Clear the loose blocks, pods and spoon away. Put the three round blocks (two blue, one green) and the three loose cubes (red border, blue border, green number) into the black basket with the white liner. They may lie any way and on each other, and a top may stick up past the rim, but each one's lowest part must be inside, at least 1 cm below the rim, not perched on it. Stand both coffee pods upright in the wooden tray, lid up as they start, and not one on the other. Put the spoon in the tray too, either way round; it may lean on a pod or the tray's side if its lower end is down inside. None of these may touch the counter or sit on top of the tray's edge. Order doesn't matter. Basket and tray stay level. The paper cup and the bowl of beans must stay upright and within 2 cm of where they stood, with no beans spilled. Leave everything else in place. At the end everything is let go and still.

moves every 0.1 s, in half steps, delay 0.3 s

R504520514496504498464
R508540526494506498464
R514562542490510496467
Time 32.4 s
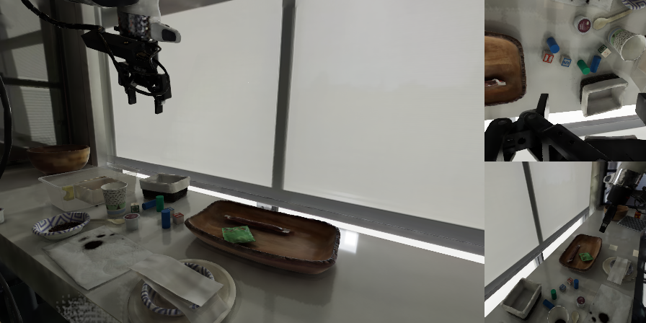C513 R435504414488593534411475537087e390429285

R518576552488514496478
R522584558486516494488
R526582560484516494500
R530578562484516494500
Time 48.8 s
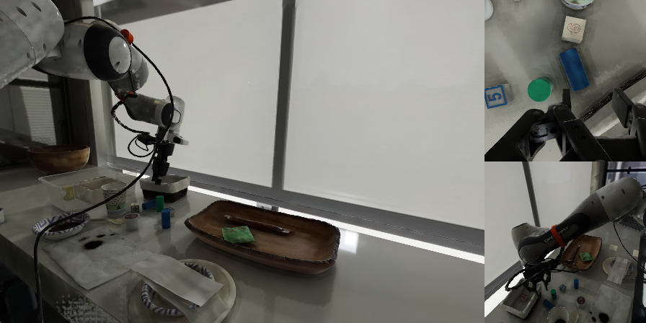C513 R413578484475596484447500585047e413473383

R462510480498512514500
R464508490502508510500
R466504496502506510500
R470502498502506508500
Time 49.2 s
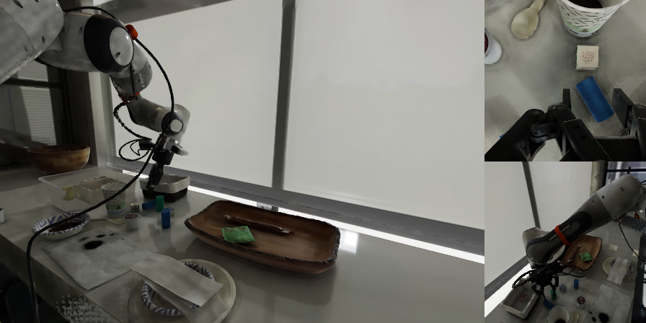C513 R409583475464592481458502591047e415470381

R472500498502504508500
R474500500502504508500
R474498502502504508500
R476494504502504508500
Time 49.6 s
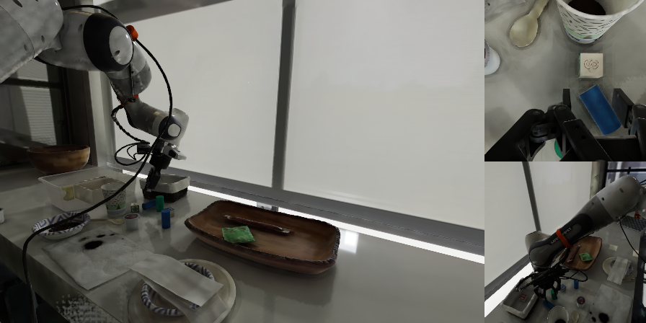C513 R407586473463591482460503592047e415469381

R478490506504502508500
R480488508504502508500
R480486508504502508500
R482486508504502508500
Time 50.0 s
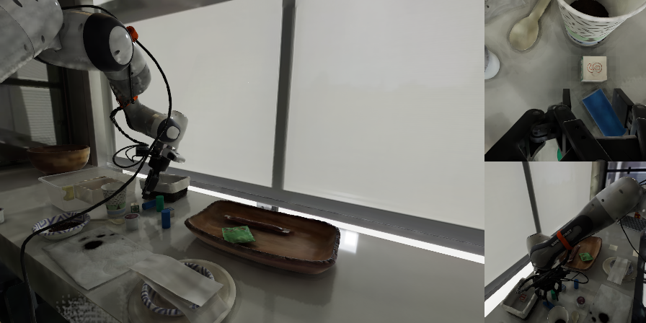C513 R406588472463591481461503592047e415469381

R482486510504502508500
R486488508502500506500
R492492504
R496496502
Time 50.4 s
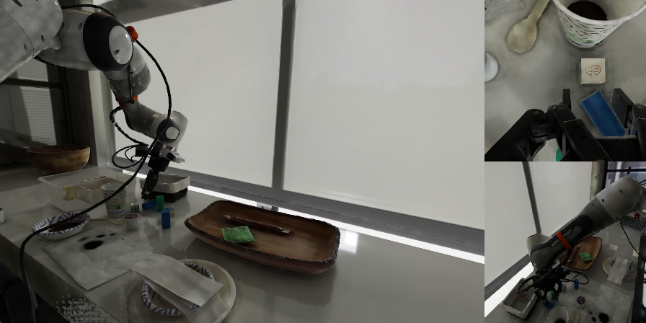C513 R405588473462591482462502592047e415469381

hold
hold
hold
hold
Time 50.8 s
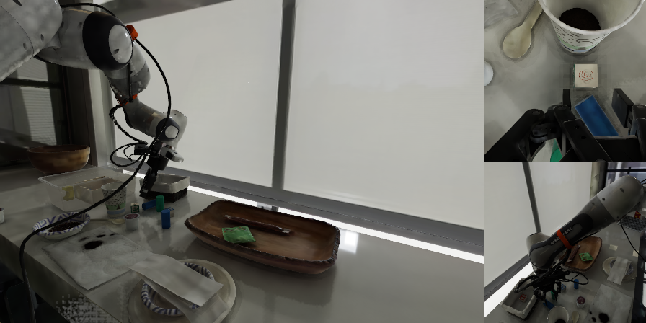C513 R403586474460590483463500593047e415469380

hold
hold
R492518494500500500515
R486532492500500500515
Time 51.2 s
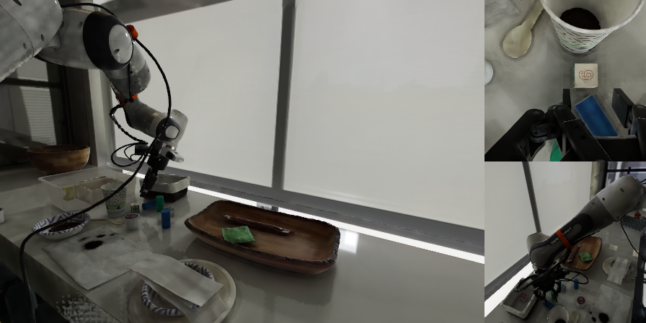C513 R404586474460590483462500592047e415469380

R484540492500500500512
R484544498
R486542502
R488538506
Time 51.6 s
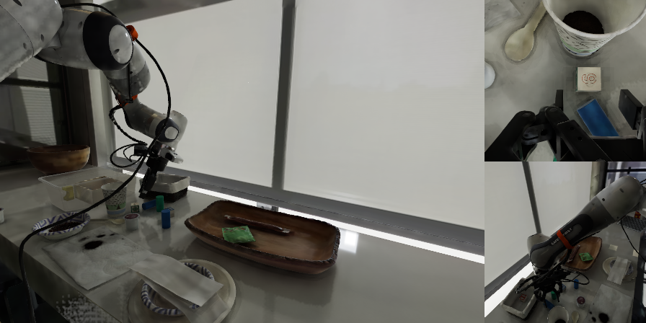C513 R402588472459589482461501592061e415469380

R490534506
R490532508
R490530508
R490532508
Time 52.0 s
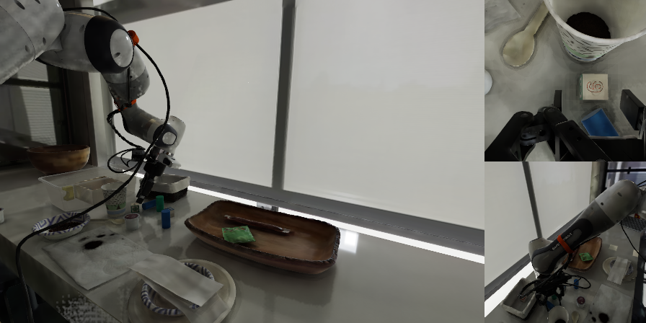C513 R400592471458589481461501592062e415470381

R492528508
R496524508
R498518510
R500514510
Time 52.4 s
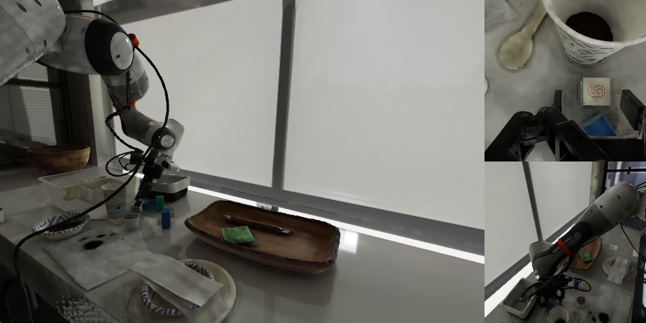C513 R399595470458589482461501592062e414471382

R500512510
R500512510
R498512508
R500510504
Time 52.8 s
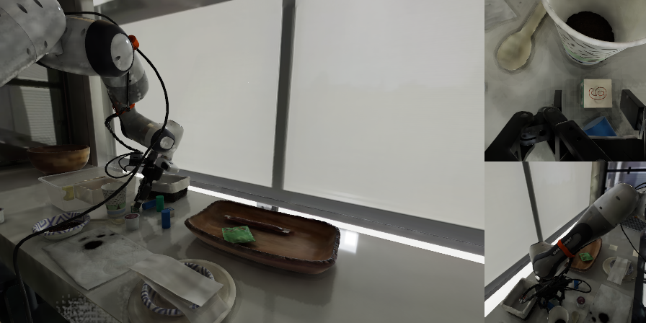C513 R399596470459589482461501592062e414471382

R500506502
hold
R504500500
R504498500
